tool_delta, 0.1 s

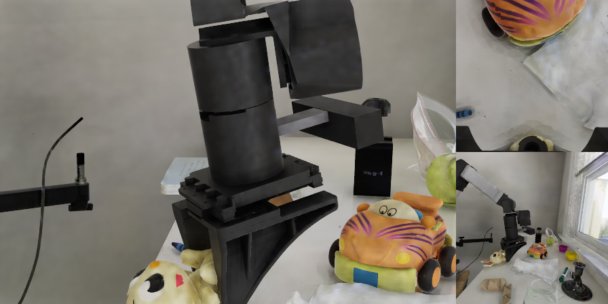R -10 222 512, 16 98 9, 44 1 -90, 42. Camera 240, 0 21 98, 100 0 0

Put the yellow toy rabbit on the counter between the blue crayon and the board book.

R507498470500501500494
